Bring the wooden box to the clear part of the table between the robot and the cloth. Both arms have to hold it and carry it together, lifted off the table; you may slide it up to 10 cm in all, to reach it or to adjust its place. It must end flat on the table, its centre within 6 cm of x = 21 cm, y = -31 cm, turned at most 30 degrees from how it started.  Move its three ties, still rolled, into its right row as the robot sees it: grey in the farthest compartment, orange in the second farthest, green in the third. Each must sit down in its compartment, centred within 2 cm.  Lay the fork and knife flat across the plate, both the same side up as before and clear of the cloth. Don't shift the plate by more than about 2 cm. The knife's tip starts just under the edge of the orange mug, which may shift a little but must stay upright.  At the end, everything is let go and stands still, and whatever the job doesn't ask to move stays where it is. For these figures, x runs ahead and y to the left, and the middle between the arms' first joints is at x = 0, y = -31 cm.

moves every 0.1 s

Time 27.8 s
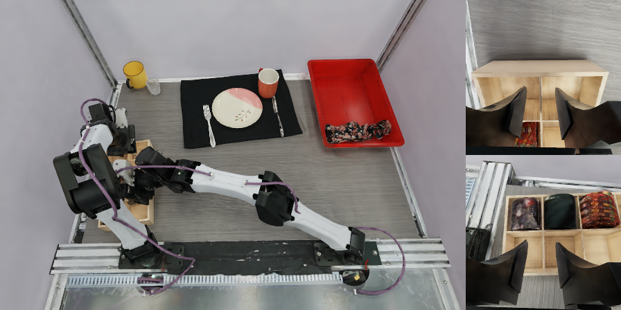C561 R414705325411543486486502599040 L399720376495590543599498516041

L500509503
L500508502
L500505503
L500502503
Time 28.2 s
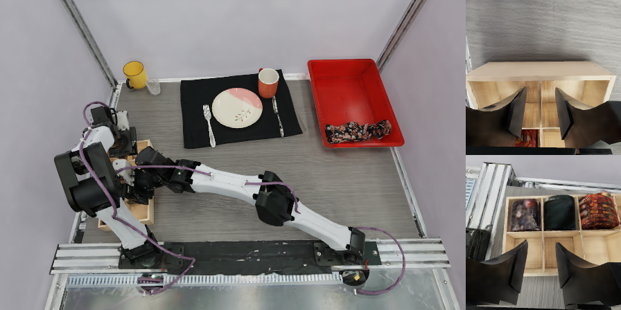C561 R414704325410542486486502599040 L399723376495590543599498516041

L499499503
L500498503
L500499502
L500499502501500500460
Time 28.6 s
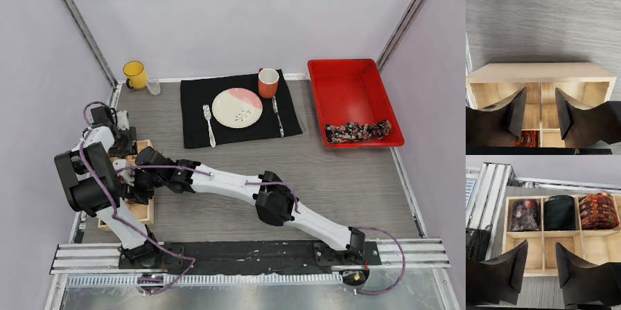C561 R414704325410542486486502599040 L399723376495590543599498516034

L500499502501500500460
L500499501501500500473
hold
R500498500
R500498500
R500498500
R500498500
R500498500
R500498500
hold
R500498500
R500498500
R500498500
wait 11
R500498500
R500498500
R500498500
R500498500
R500498500
R500498500
R500498500 L503498499
R500498500 L505497497
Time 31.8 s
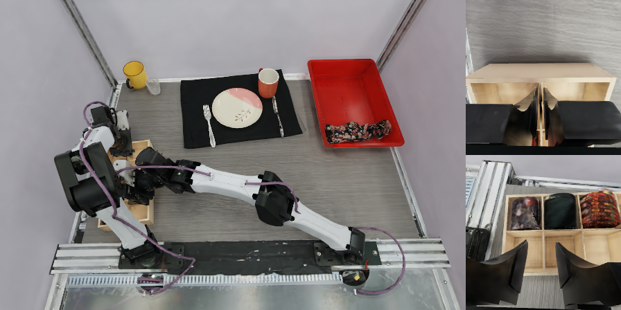C561 R414705325411543486486502599040 L399723377495590544599498516003

R500498500 L507496495
R500498500 L509495494
R500498500 L512494492
R500498500 L513494491
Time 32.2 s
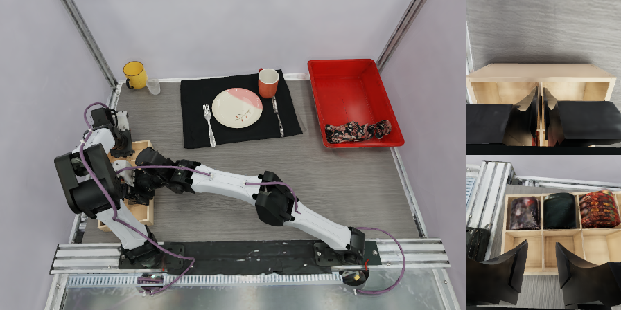C561 R414705325411543486486502599040 L399723376494589545599499516003

R500498500 L512494492
R500498500 L510494493
R500498500 L509494495
L509494495
R500498500 L509494495
L509494495
L509494495
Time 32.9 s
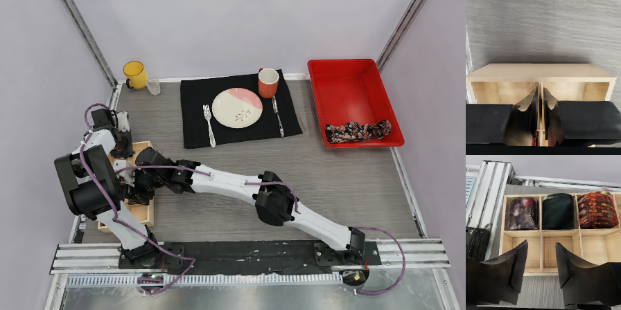C561 R414705325411543486486502599040 L400723375494589545599499516003

L509494495
L508494495
L504494496
L501494498
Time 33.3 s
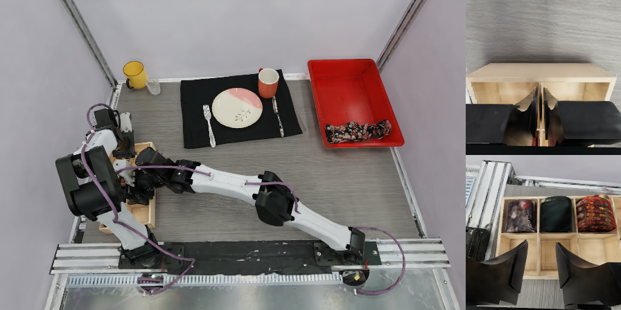C561 R414705325411543486486502599040 L402723374495590544599499514003

L500494499
L500494500
L500494500
R499497500 L500494500
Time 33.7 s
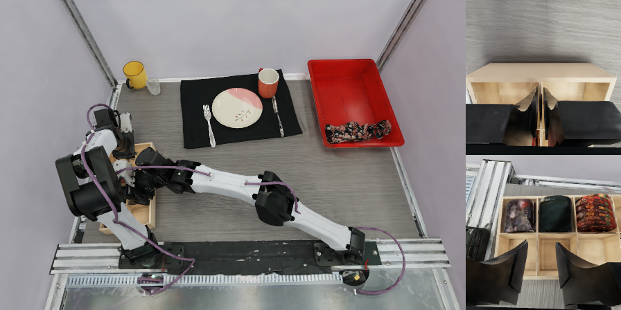C561 R414706324411543486486503599040 L402723374495590543599499515003

R499497501 L499495501
R499497501 L499495501
R499497500 L499494502
R499497500 L500494502
R499497500 L499495502
R499497501 L499495502
R499497501 L499494502
R499497500 L499495502
R499497500 L499494502
R499497500 L499495502
R499507495500501500500 L499495502
R499516490500502500500 L499495502
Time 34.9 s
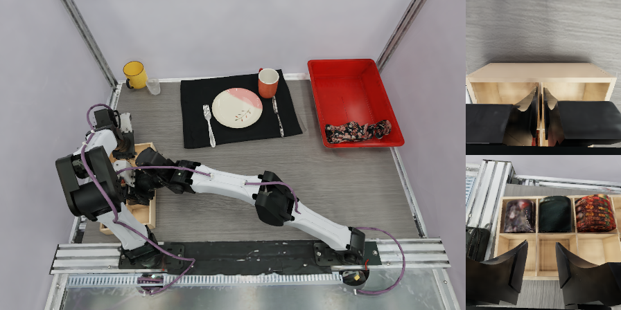C561 R414706324411543486486502599040 L402723374495590543599499515003

R499525489 L499494502
R498529491 L499494502
R496519497500503502500 L499495502
R496516503500504502500 L499495502
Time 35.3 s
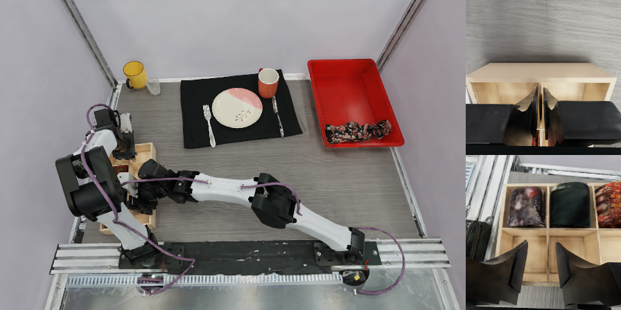C561 R415715319412545485484503599040 L402723373495590543599499515003

R496513506500504503500 L499495503
R497515506500504502500 L499495503
R499516505499503500500 L499495503
R500516505499503499500 L499495503
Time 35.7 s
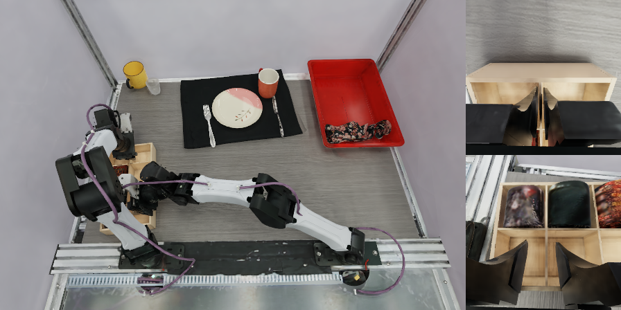C561 R414716320410542486485501599040 L402723373495590543599499515003

R499517505499503499500 L499495503
R500521505498503499500 L500495503
R501525504498503498500 L500495503
R502529504498503497500 L499495504
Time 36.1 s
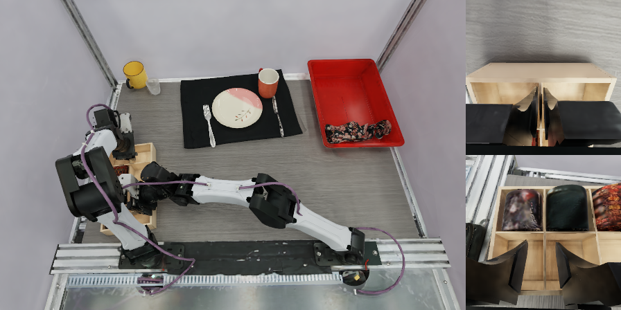C561 R414716320410540486485500599040 L402723373495590543599498516003

R502529504498503497500 L499496504
R502527504498503497500 L499496504
R502527504498503496500 L499496505
R502526504498503496500 L498496504
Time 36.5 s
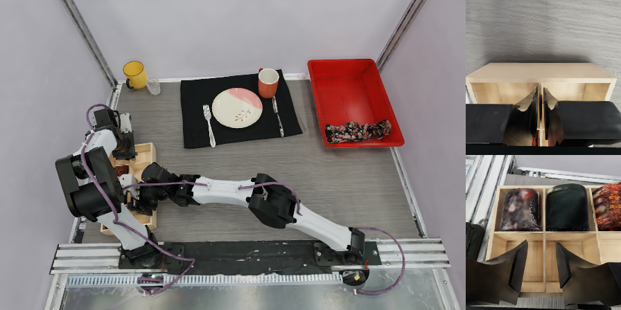C561 R413717320409540486485500599040 L402723373495590543599498516003

R502525504497503496500 L498496504
R502525504498503496460 L498496504
R503525504498503496460 L499496505
R503525504498503496474 L499496505
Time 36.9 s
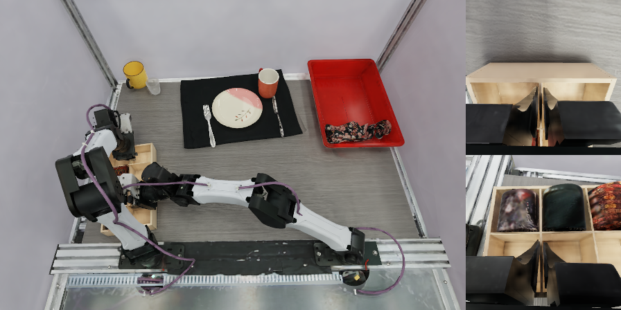C561 R413717321409539488486500599003 L403723373495591542599498516003

R503526501497502495500 L499496506
R503526502498502495500 L498496506
R503526502498502495500 L498496506
R503525502498502495497 L498496506
R503526502498502495497 L499496506
R503526502498502495497 L499496506
R503526502498502495497 L498496506
R503526502498502495497 L498496506
R503526502498502495497 L498496506
R503525501498502496497 L499496506
R503525501497502496497 L498496506
R503524500498501496497 L498496506
R503524500498501496497 L498496506
R503524501498501496497 L499496506
R503524501498501496497 L499496506
R503524500498501496497 L499496506
R503524501498501496497 L498496506
R503524500498501496497 L498496506
R503524500498501496497 L498496506
R503524501498501496497 L498496506
R503524500498501496497 L499496506
R503524501498501496497 L499496506
R503524500498501496497 L499496506
R503524501498501496497 L498496506
R503524500498501496497 L498496505
R503524500498501496497 L498497505
R503524501498501496497 L499496506
R503524501498501496497 L499496506
R502504500498501496497 L499485505
R502484500498501496497 L499474504
R506469501498501496497 L504464504
R510457501497502496497 L507458503
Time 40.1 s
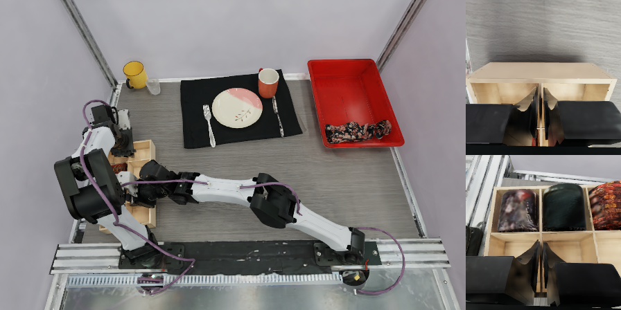C561 R413714322409540489487498599003 L403718374496590543599497515003

R523465501496503496497 L521468503501501501498
R535473502495504496497 L535480502499502501498
R543482502494505496497 L543490503498502501498
R543487503494505498497 L544495505498502502498
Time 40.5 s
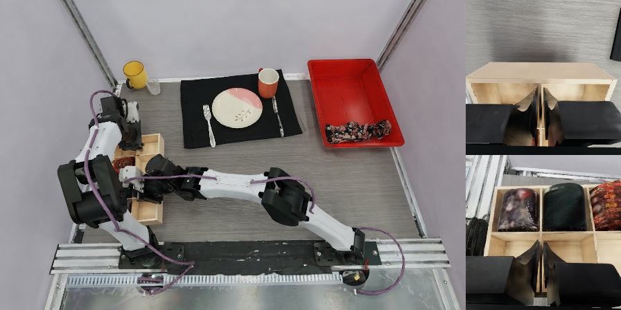C561 R422707323410544493491497600003 L415711376500589545599495510003

R540489504494505500497 L539497505499502503498
R539490504495504501497 L537497505499501504498
R529490502495503502497 L525497503499500504498
R530490503495504502497 L526497504500500505498
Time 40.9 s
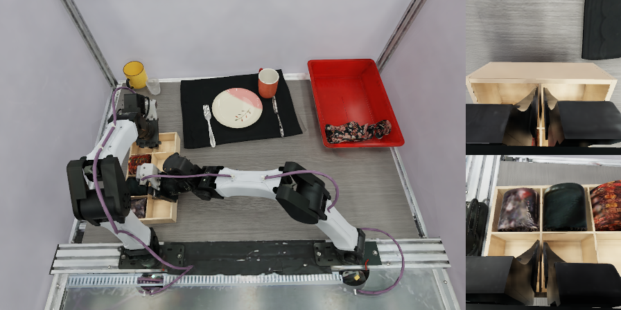C561 R433707325410544496495497600003 L428710378502589545600495506003

R532491503495504502497 L528498504500500505498
R539492503495505502497 L536500505499501504498
R532491503494504501497 L528500505499500504498
R531492502494504501497 L528501504499500504498
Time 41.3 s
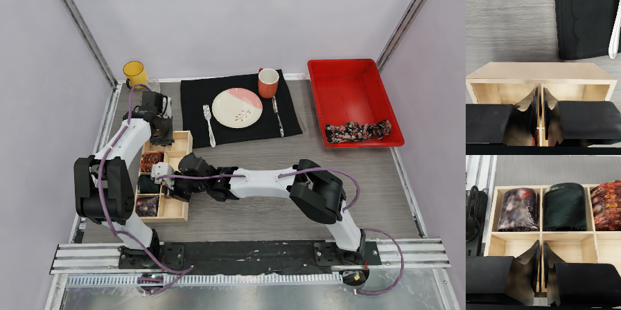C561 R443706326410543500498496600004 L440708380503589546600496502003

R532495501494504501497 L529505504498500504498
R540496500494505501497 L537509502497501504498
R533496499494504500497 L530510502497501503498
R533496499494504501497 L529509500497500503498
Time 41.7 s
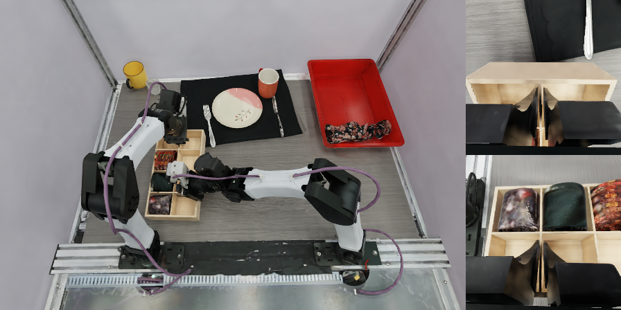C561 R452706327410544503501496600004 L451708381505589546600495498003

R532496497494504501497 L529509499497500504498
R539496496494504502497 L537510499498501505498
R532495496494504501497 L530510500498501504498
R531495496494504501497 L528510499498500505498
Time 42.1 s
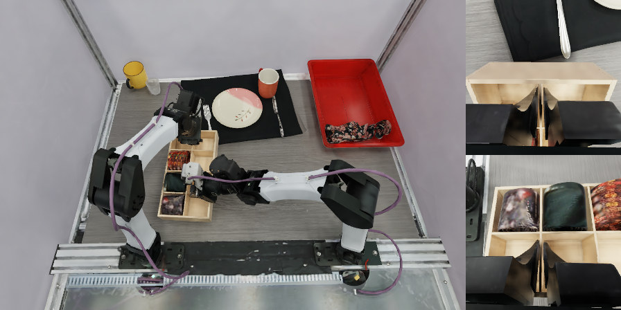C561 R463706327410544506505496600004 L463708380507589546600495495003

R531494495494504502497 L528510498498500505498
R538495495494505502496 L536510497498501505498
R531495495494504502497 L528510498498500505498
R530495495494504502496 L527510498498500505498
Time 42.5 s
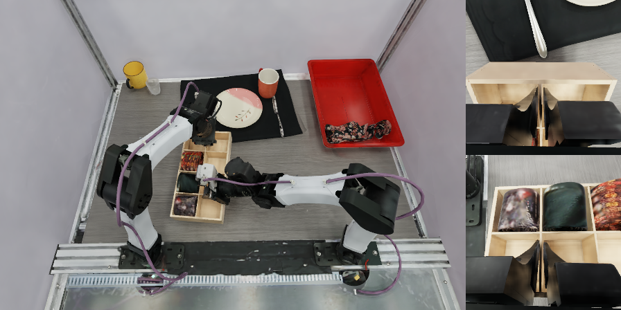C561 R474706326411544509508496600004 L475708379509589546600494492003

R530495495494504503496 L527510498498500506498
R537496494494505503496 L535511497498501506498
R530496494494504502497 L528511497498501505498
R530496494494504502497 L527511497499500505498
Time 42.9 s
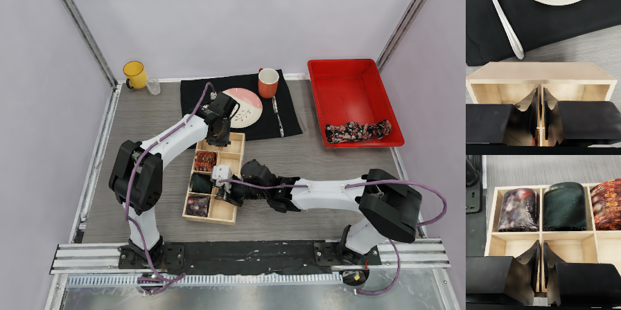C561 R484706325411544512512496599004 L487708379510589545599495489003

R530496494494503503497 L527511497499500506498
R537496493494504503497 L535511497499501506498
R530497493494503502497 L528512499499501506498
R529497492494502502497 L526513499499500506498
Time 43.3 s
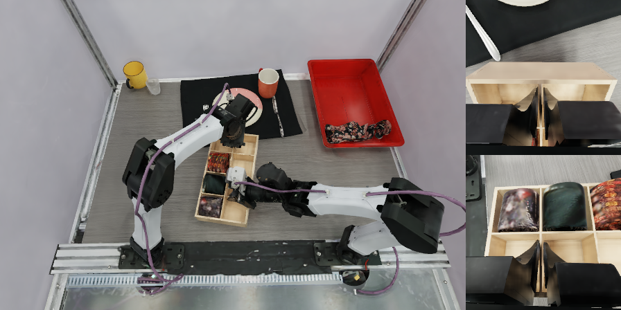C561 R493706324411544515515496599004 L498708378511589545599495485003

R529497493494502503497 L526512498499500506498
R536498492494503503497 L534513497499501506498
R529498491494502502497 L526513498499500506498
R528500491495502502497 L526515498499500506498
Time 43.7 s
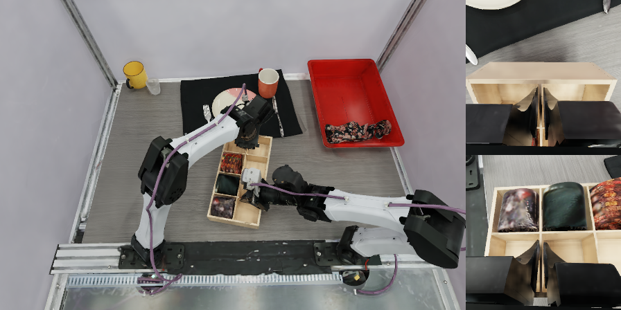C561 R504706323412544519520497598004 L511708376513589544598495482003

R527501492495502503497 L525516498500500506498
R528503492495502503497 L526518498500500506498
R521513492495500502497 L517527499500499506498
R511517494495499502497 L505532501500498506498
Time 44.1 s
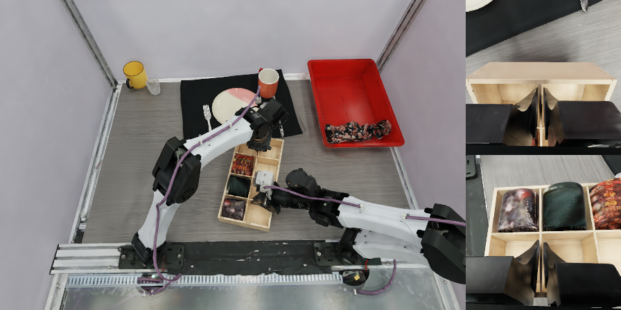C561 R512708322412543521522497597004 L521711375514589543598495479003

R503519496495499503497 L497534503501498506498
R501519497496499502497 L494534504501498506498
R500518496496499502497 L493533504501498505498
R500516496496499501497 L493531504501498505498
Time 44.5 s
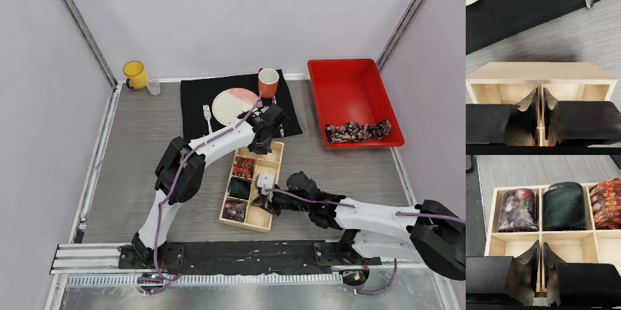C561 R512713322412542521522498597004 L521715375513589543598496480003

R500512496496499501497 L493527503501498505498
R500511496495499501497 L494526503501498505498
R500511496495499501497 L493526503501498505498
R500513496495499501497 L493528503501498505498
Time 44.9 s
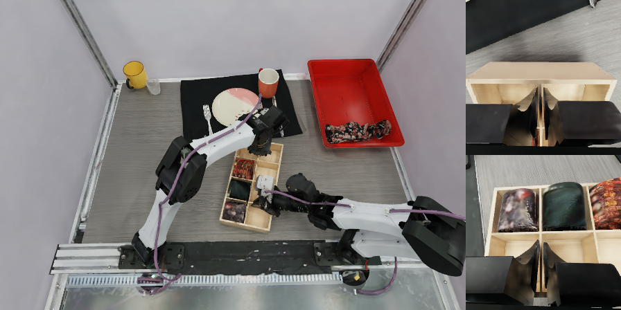C561 R512715322412542521522497597004 L521717375513589543598496480003

R500514496495499501497 L493529503501498505498
R501512496495499501497 L495527503501498504498
R502511496495500500497 L496525504500498503498
R504510496495501499497 L498523504
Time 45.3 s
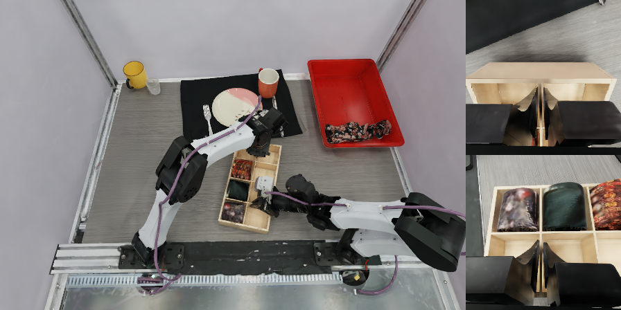C561 R511716322411540520521497598003 L519719375510590543598498480003

R504509496495501499497 L499522503
R504510497495501499497 L500522502
R505510497495501499497 L500522502
R504509497495501498497 L499522503
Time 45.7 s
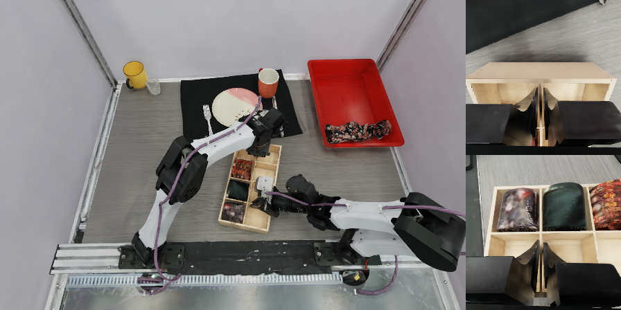C561 R511716322410540520521497598003 L519719375510590543598498480003

R504509497494501498497 L499521503
R504509497494501498497 L499520503
R504509498495501499497 L499517503
R504508497495501499497 L499517503
R504508496495501499497 L499517502
R504508496495501499497 L499517502
R504508497495501499497 L499517503
R504508497495501499497 L498517503
R504508497495501499497 L498516503
R504508497495501499497 L499517503
R504508497495501499497 L499517503
R504508497495501499497 L499517503
R504508497495501499497 L499516503
R504508497495501499497 L499516503
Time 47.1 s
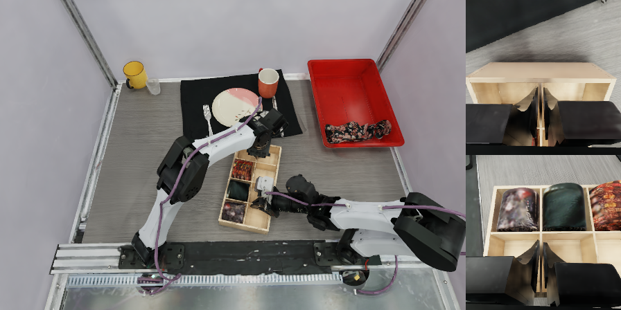C561 R512716322411540520521498598003 L520721375510590542598498480003

R504508497495501499497 L498515503
R503508497496500499497 L498514503
R503508498496500499497 L498513503
R503507497496500499497 L498513503
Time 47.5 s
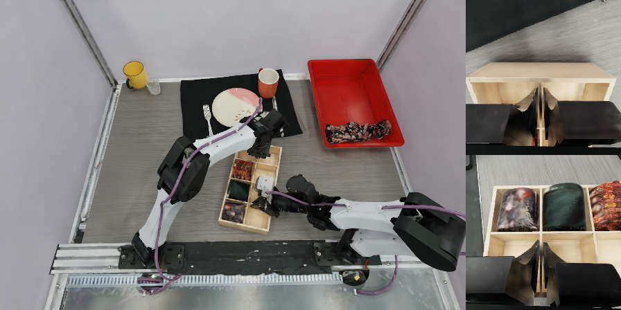C561 R512716322411540520521499598003 L520721375510590542598498480003

R503507497496500498497 L497513503
R503507497496500498497 L497512503
R503507498496501498497 L497512503
R504507499496501498531 L497512503501499502532
R504507498496501498531 L497512503501499502532
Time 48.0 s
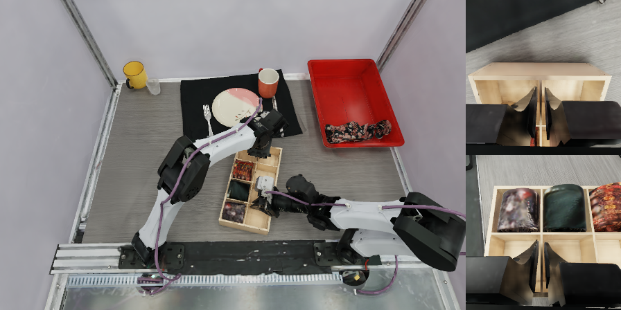C561 R512716322411540520521499598006 L520721375511590543598497480006

R504507499497501498527 L496512502501499503527
R503507499497500499500 L490514497499500506500
R503506499497500499500 L487516494497500508500
R503506499497500499500 L485517493497500508500
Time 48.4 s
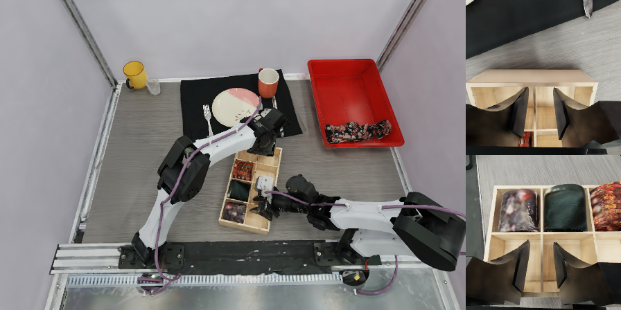C561 R512717322411541520522500598033 L523720378515587546598493481034

R503506498497500499500 L484517493497500509500
R502492498497500499500 L485501492497500509500
R501478499497500499500 L485486491496500509500
R500463501 L485464491496500509500
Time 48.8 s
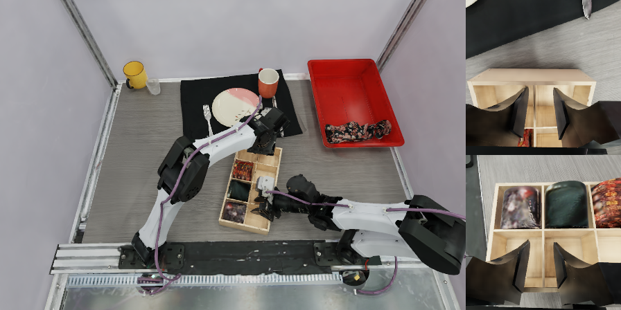C561 R513714321411542520522500598033 L524717378515587546598493482034

R497450505 L485445492497500509500
R498461507497500495500 L466447492497498510500
R502478505494500488500 L446456491495496511500
R505494506491500479500 L418479491494493513500
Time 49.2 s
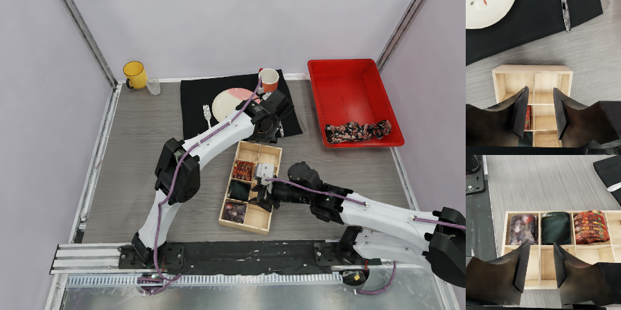C561 R510700324410539520522499598033 L524701379517585549598491482034

R507500507490500474500 L400490498495490512500
R509504510491500470500 L390499503496489511500
R512506511492500468500 L394501507498490509500
R515507512492500466500 L404501509499492507500
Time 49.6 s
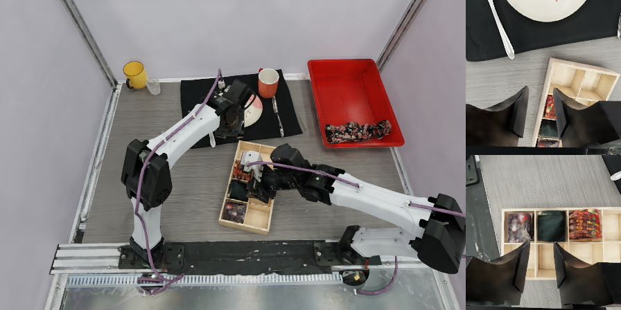C561 R508696328423561516522502598033 L492696382504587549600495500034

R516506512492500466500 L409503508499493506500
R517505512492500466500 L411503507499494506505
R518504510493500466500 L411504506499494506505
R519503508492499466500 L414504505498495505505
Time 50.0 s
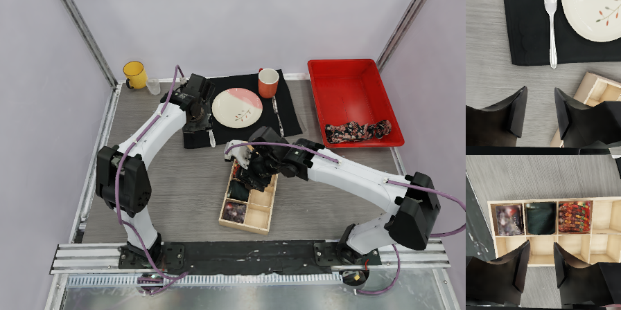C561 R508694334442581513524502597033 L464695387497585552599495514039

R519501507492499466500 L417504504498496505500
R519500506492498466500 L430506501497498505500
R520500506492498465500 L443508497496500505500
R520501505491498465500 L467509492495503504500
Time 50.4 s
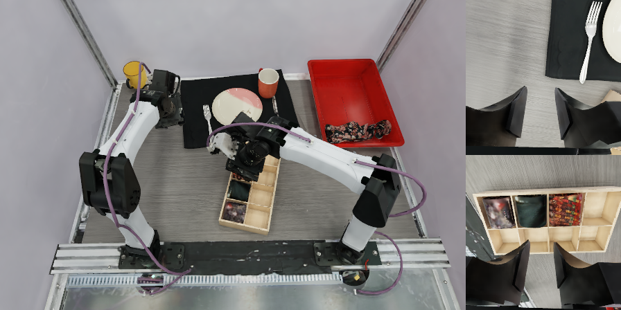C561 R507693339465593509525500597033 L443693391490584554597496524039

R521500505491498464500 L484509490494505503500
R520500507492498470500 L494509487494506503500
R519499509494498475500 L496509487494505503500
R512501518498498485516 L495509487494504504500
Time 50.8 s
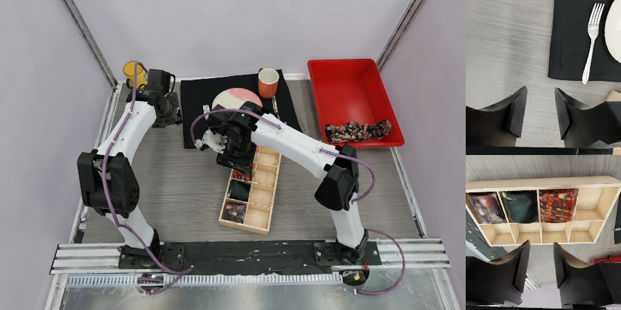C561 R506693344486599505524499597035 L442693391492584554597495523039

R502503529501499492516 L494509487494504504500
R502519526499499493512 L494509487494504504500
R504534519495499490500 L494509487494504504500
R510545508493499487500 L494509487494504503500
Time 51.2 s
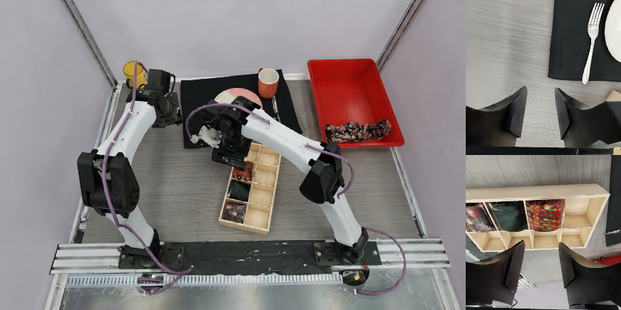C561 R503698351490599504525498597049 L442693391492584554597496522039

R509546503492498488500 L494509487494504503500
R508531501495498491500 L495508487494503503500
R509518500496498494500 L495507488495502503500
R510509499497498495500 L495507488495502503500
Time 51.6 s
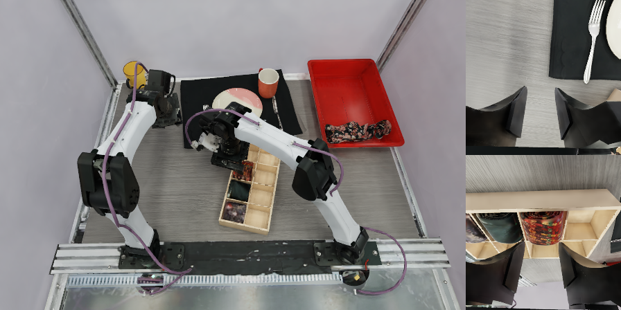C561 R503706352495600501524500597049 L442694391492584553598496521039

R511507498497498495500 L495507488495502503500
R512507498497499494500 L494507488495502503500
R512506498497499494500 L495506489495502503500
R511506498497499495500 L495506489495502502500
R511506498497499495500 L495506489495502502500
R511506498497499495500 L495506489495502502500
R512506498497499494500 L495506489495501502500
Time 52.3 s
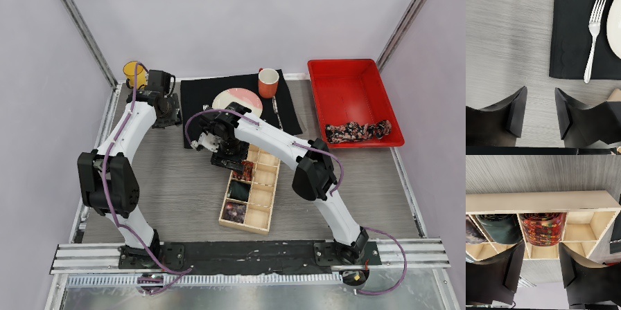C561 R503706352494600501524500597049 L442694390492584553598496520039

R512506497497499494500 L495506489495501503500
R511506498497499495500 L495506489495501502500
R510506498497499495500 L495506489495501502500
R510506498497499495500 L495506489495501502500
R510505498497499495500 L495506489495501502500
R510505498497499495500 L495506489495501502500
R510505498497500495500 L495506489495501502500
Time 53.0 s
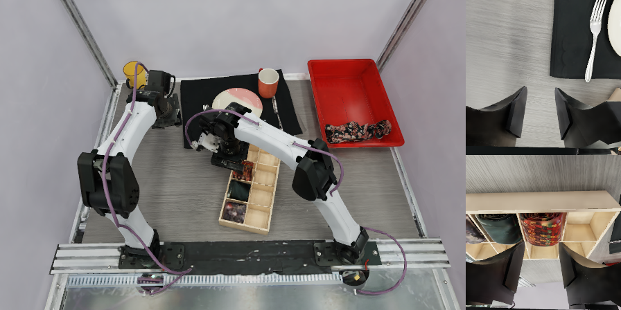C561 R503706352495600501523500597049 L441694390492585552598497520039

R510505498497500495500 L495506490496501502500
R510505498497500495500 L496504493497500501500
R510505498497500495500 L498502496
R510505498497500495500
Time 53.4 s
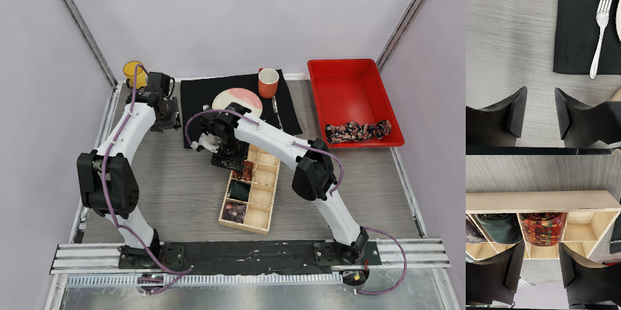C561 R503707352496600501523501597049 L440696388491586550598499519039

R509505498498500496500
R507502499499499497500
R504500499
R503499499
